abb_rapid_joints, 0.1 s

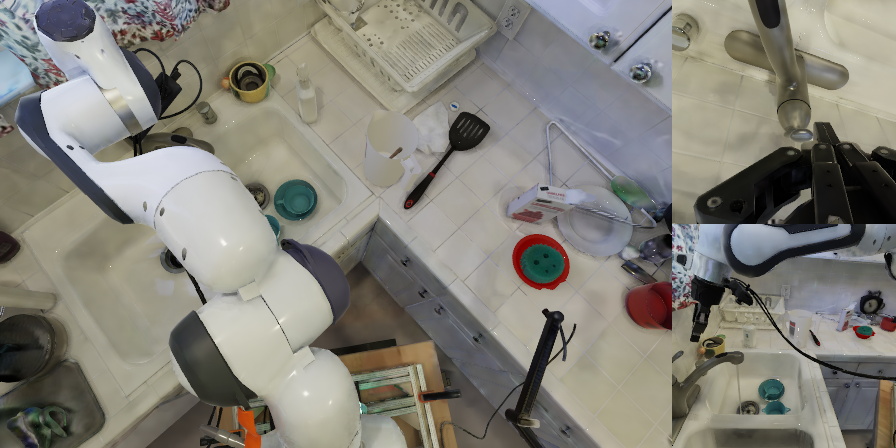R joints -1 30 32 -78 -8 125 -21, 701 339 311, 22 30 -93, -80 60 0, 1. Camera 198 -41 1003, 28 -5 -96, -15 -99 0
MoveAbsJ [-1.0,30.3,32.2,-78.3,-8.1,125.0,-21.3], vmax, fine, tool0;
g_MoveTo 1.0;

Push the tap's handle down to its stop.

MoveAbsJ [3.0,36.8,31.0,-69.2,-10.3,125.6,-18.8], vmax, fine, tool0;
g_MoveTo 0.8;
